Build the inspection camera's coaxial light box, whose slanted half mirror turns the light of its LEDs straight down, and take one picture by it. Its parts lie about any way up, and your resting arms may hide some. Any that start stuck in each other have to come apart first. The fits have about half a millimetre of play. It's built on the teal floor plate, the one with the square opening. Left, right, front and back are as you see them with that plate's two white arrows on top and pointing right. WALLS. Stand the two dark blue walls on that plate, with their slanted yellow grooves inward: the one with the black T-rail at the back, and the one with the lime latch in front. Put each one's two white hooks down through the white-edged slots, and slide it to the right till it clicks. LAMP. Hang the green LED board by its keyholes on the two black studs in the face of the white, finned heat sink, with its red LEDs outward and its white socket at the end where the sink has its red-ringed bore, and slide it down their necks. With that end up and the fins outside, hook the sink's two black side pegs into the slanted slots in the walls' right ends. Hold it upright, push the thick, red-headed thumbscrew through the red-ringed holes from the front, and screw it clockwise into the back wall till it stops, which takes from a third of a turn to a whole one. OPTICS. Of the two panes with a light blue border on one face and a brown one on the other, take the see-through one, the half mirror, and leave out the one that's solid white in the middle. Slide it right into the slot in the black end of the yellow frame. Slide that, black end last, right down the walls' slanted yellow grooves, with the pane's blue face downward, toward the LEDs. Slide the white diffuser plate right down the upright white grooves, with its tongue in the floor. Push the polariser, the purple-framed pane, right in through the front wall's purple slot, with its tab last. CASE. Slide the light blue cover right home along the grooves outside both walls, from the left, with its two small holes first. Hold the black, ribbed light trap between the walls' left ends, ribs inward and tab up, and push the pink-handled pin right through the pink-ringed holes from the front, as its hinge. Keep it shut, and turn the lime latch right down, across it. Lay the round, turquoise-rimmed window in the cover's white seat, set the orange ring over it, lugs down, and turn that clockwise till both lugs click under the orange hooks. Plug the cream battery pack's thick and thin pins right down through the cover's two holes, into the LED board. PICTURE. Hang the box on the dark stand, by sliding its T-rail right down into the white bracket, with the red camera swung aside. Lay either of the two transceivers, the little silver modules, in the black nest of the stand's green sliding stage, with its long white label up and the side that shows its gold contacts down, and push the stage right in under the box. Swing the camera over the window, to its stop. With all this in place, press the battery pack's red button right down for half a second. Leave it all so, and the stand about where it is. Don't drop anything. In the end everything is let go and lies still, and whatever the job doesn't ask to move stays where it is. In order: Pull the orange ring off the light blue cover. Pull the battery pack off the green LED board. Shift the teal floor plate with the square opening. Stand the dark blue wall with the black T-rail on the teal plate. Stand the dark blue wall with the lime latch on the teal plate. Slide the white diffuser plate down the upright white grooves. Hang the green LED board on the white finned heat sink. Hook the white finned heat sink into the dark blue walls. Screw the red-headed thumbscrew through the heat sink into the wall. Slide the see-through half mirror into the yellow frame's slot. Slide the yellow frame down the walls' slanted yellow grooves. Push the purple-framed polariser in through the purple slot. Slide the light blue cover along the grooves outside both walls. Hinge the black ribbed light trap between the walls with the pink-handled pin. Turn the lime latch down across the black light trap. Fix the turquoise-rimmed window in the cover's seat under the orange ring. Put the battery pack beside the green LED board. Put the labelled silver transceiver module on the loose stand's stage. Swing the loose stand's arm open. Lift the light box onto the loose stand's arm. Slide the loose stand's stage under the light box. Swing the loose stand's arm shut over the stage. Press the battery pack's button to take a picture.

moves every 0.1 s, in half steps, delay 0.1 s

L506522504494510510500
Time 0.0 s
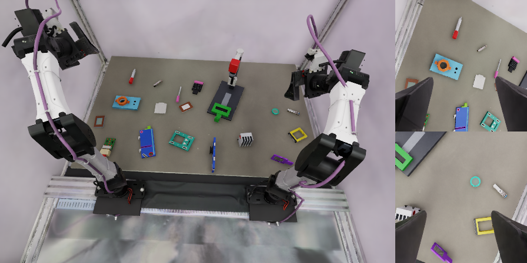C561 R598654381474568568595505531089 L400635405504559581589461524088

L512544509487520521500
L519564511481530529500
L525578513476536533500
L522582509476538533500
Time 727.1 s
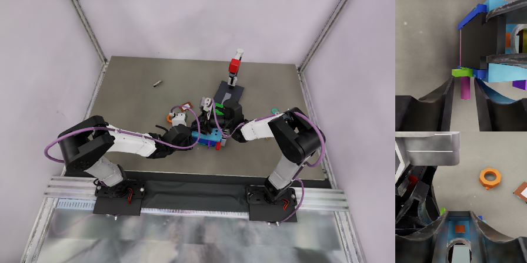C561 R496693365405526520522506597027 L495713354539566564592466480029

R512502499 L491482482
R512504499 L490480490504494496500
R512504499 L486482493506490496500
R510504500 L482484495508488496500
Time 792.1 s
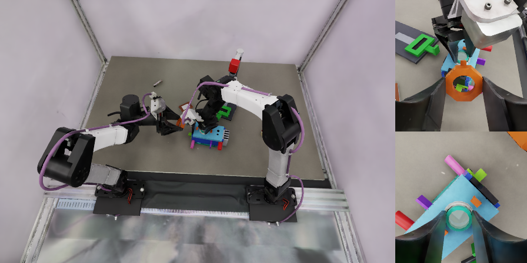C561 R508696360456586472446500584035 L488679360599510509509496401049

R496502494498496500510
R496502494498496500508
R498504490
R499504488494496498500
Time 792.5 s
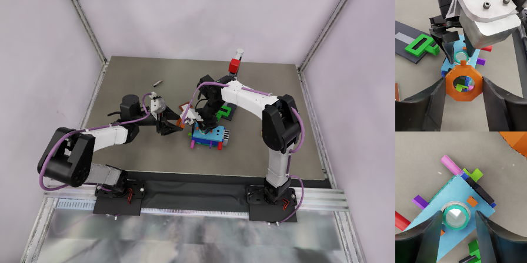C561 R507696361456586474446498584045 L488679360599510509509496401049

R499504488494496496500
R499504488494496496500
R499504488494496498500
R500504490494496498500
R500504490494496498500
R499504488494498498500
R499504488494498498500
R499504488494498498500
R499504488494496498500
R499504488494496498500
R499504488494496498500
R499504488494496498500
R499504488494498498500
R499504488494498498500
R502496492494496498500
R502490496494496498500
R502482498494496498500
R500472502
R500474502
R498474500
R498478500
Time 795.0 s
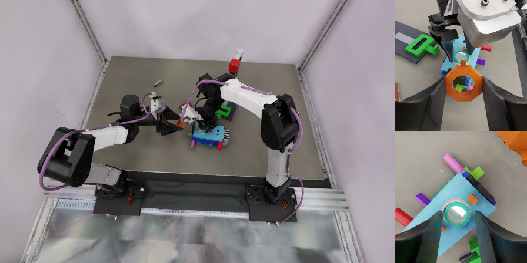C561 R507694361458586473445499584045 L488679360599510509509496401049

R498490498
R500496496
R498500494
R496500496
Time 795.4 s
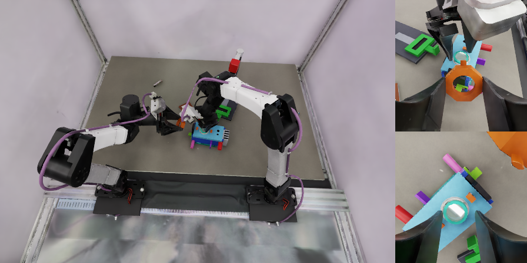C561 R507693361458586472444500583045 L488679360599510509509496401049

R496498498
R496498500
hold
hold
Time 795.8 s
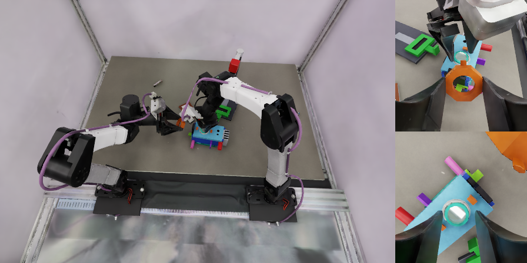C561 R507692360457585471444500583045 L488679360599510509509496401049

hold
R500500504502502500460
R500500504502502500460
R500500504502502500469
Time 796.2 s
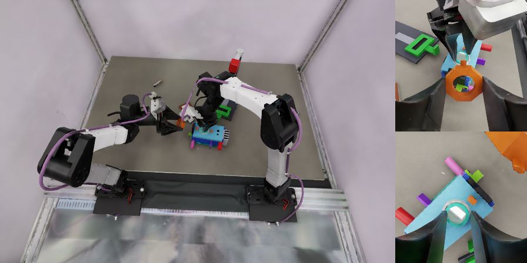C561 R507692360457585471444500583001 L488679360599510509509496401049

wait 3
R506502502
R510506506
R512508505
R512508503
R510510502
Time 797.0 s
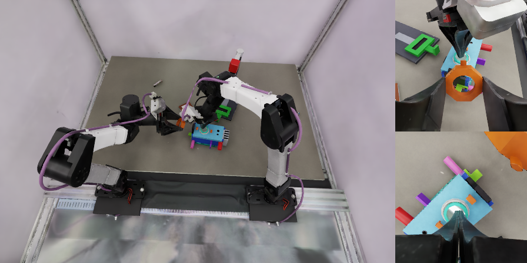C561 R507692361457585471444500583000 L488679360599510509509496401049

R510510500
R508512498
R510510498
R510510498
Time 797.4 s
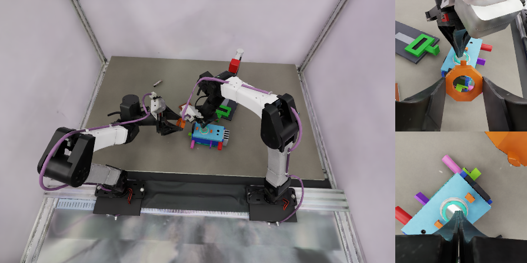C561 R507693361456585472445499583000 L488679360599510509509496401049

R510510496
R510510496
R508508498
R504502500
hold
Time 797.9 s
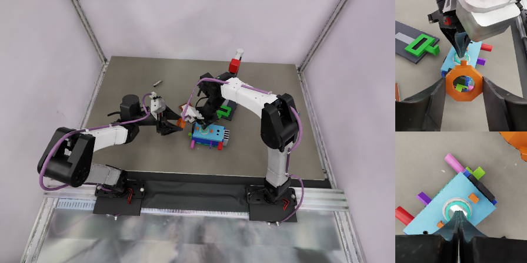C561 R508694361457585471445501583000 L488679360599510509509496401049

hold
hold
R502504500
R502510500
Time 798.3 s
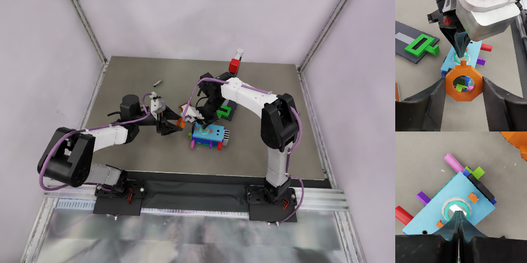C561 R508694361457585471444501583000 L488679360599510509509496401049

R500512500
R500512502
R500512498
R500512496
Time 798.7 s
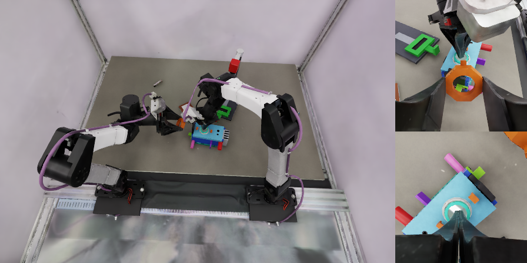C561 R508694361457585471444500583000 L488679360599510509509496401049

R500512492
R497512488
R498512490
R500512490
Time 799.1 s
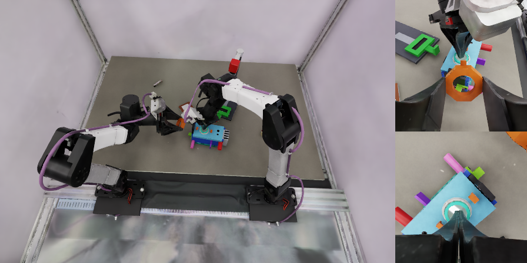C561 R508694361456585472444498583000 L488679360599510509509496401049

R502512492
R502512492
R502512492
R502512492496502496500
R502512494
R502512494496500496500
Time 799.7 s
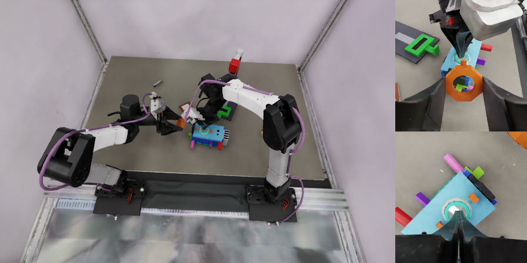C561 R508694361456585473444498583000 L488679360599510509509496401049

R502512494496500496500
R502510494
R502510494496500496500
R502510494
R502510494
R502510492
R500508490
R500506490
R498504490
R496500496
R496500496
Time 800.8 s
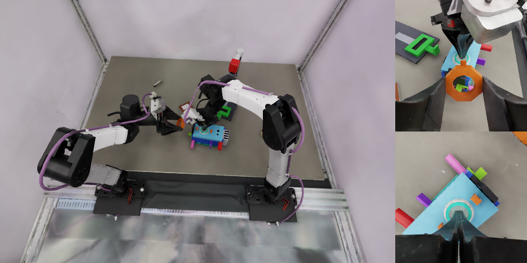C561 R508695360456585472445499583000 L488679360599510509509496401049

R496500496
R496500496
R496500496
R496500496
R496500496
R496500496
R496500496
R496500496
R496500496
R496500496
R496500496
R496480496500498500540
R496462496500498500540
R506452500498504504540
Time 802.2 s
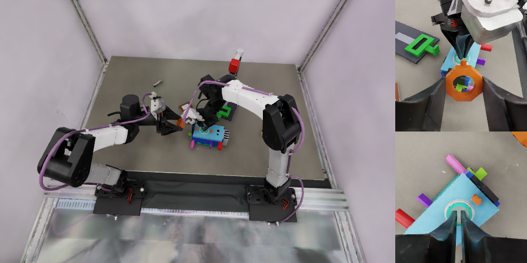C561 R509695358458586470445502583038 L488679360599510509509496401049

R515442515500510510534
R535444522501522518530
R549442526499532528519
R565444527500540536500 L516500503490494510490
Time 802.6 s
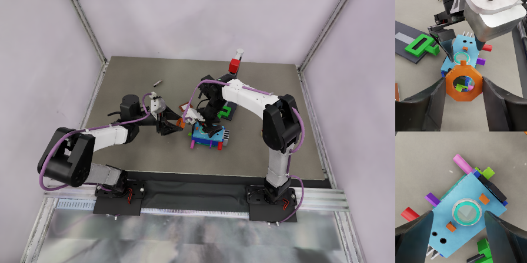C561 R513694358456585469450505586071 L488679360599510509509496401049

R565442529500542544500 L530500507479486523490
R558446531504540548500 L543498512474482535490
R554450532504540550500 L545492514474478543490
R553456530506538552500 L537502516476476551490
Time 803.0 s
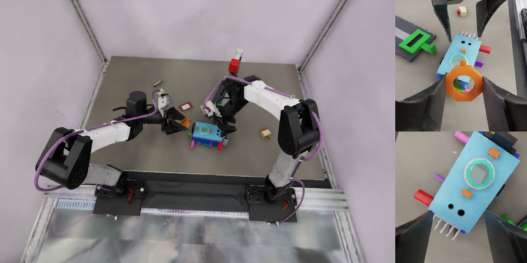C561 R528693360438575478473505596071 L496676361597523511514488402049

R553456530508538552500 L529516511475476557490
R553458528511536554500 L524526509479478561490
R553460526513534553500 L522534509481480565490
R551466522517532555500 L518544507485484565490
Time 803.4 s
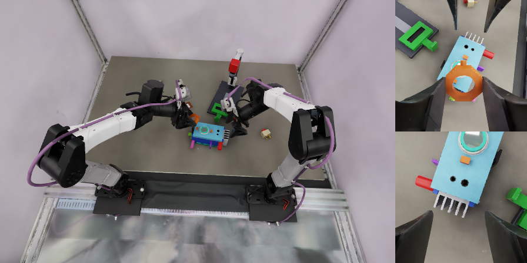C561 R538694360424564489492507599071 L502675362589543515523485404049

R551472518519532553500 L514544505489486563490
R538484506525530553500 L510546506495490556490
R526492501527530553500 L508544506498492550490
R490498492530524547500 L506540506500494544490
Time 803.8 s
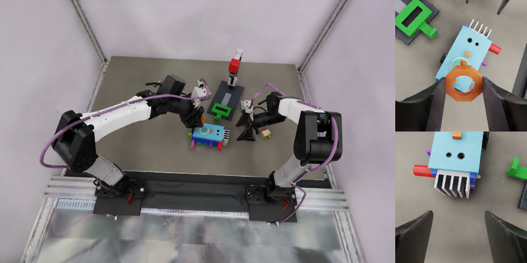C561 R547699357412548504510511599071 L508680362574565515530487405049

R464496498532520541500 L506536506502496538490
R450490506534516532500 L506528508504498532490
R459470528533510524500 L502518506505500522490
R476456547531506519500 L506522506507500524490
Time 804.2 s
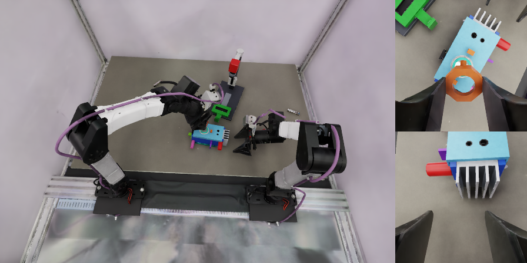C561 R542707348408537513519511598071 L510685363563576515532492406049

R491448555529504515500 L510524506507502524490
R496452542525502513500 L518524507507502524490
R495458528521500511500 L512526507505502520490
R495462522516498509500 L502524506505500514490
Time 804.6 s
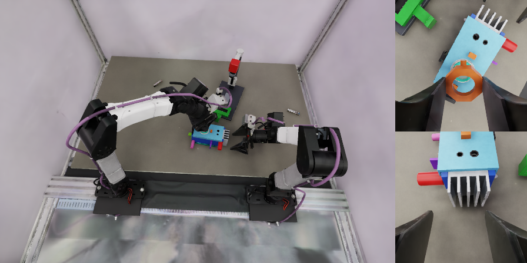C561 R541705353407533518521505598071 L512689363556581515532496405049

R497468516514498507500 L498518506504500510490
R499478512510498506500 L500514506506502508490
R500486510506500504500 L504518504504502508490
R502492508 L504522502504502508490
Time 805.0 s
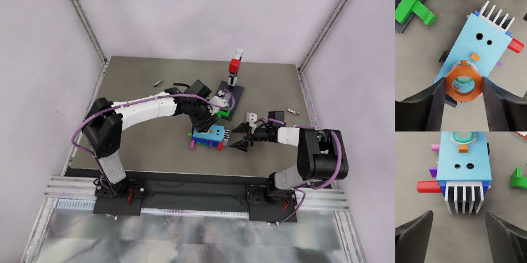C561 R540701354406528518520501598071 L512692363553583516532498405049

R502496506 L506518502504502506490
R502498506 L504510504504502504490
R502498506 L504504504
R502498506 L504504506
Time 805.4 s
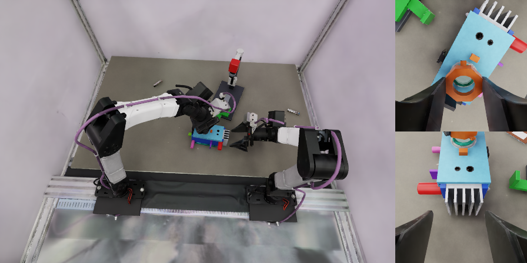C561 R540701354406528518519501598071 L512694363551584516532498405049

R502500504 L504504506
L504504506
L504502504
L504498504
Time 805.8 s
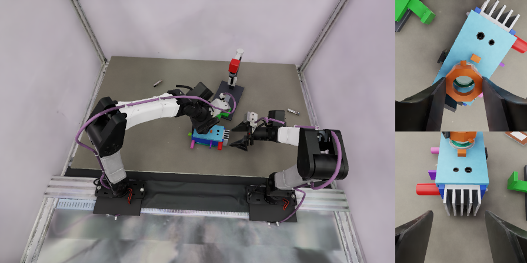C561 R540700355406527519519500598071 L512695363551585516532499405049

L504496502
L504496502
L502496502
L502496502
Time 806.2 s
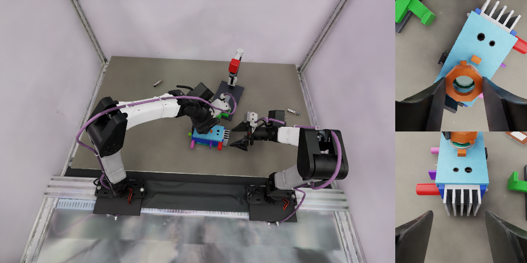C561 R540700355406527519519500598071 L512694364551584517531500405049

hold
hold
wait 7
R492510506 L500504498
R484518511 L500506496500500498490
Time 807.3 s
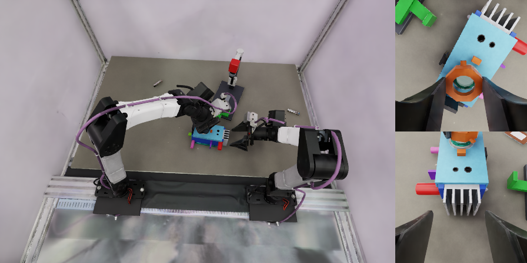C561 R540700355406528519520500598071 L513694364551584517531500405049

R480520511 L500508496
R476526505 L500510496
R476526497 L498514492500500498490
R476526495 L496516490
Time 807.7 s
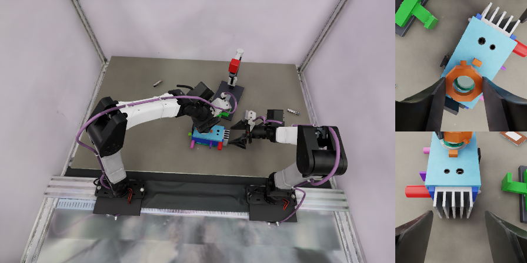C561 R538702358406528520521498598071 L514693365552583518531501405049

R480524493 L493518488
R480524493 L493514488
R480524493 L494512490
R480522491 L491512488
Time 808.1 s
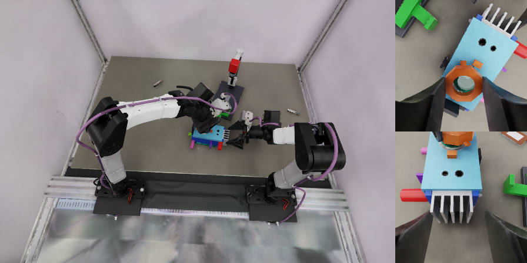C561 R536704359406528521521498598071 L514694365553583519531501405049

R483520489 L491512488
R489516488 L491510488
R491514488 L498500494
R493514486 L500494498
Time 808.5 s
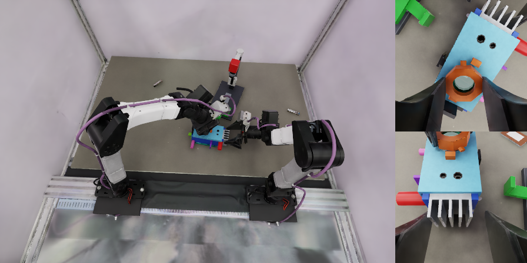C561 R535704359406527521521498598071 L513697363551584517531501405049

R493516484 L500492500
R493514486 L500492500
R496510490 L500492500
R498502496 L500492500
